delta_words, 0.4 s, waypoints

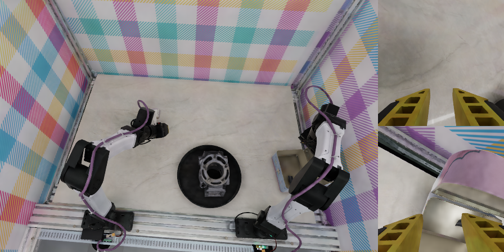R 518 864 376, 28 96 5, 44 -9 -89, 44. L -109 938 492, 42 77 48, 90 -43 -10, 25. Camera 1000, 1 88 48, 100 -1 0

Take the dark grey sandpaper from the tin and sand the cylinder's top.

R left 22 up 2 near 36 tipaway 1 ccw 31 tipleft 5 open 1 L right 90 up 24 near 59 tipnear 28 cw 4 tipright 7 close 1
